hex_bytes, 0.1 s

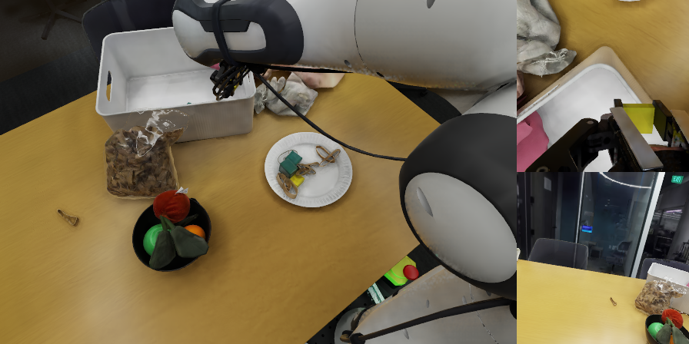R -57 553 539, -7 99 10, -49 5 -87, 30. Camera 763, 0 87 49, 100 0 0

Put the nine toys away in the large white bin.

74A80083780A7EF7FFFEE
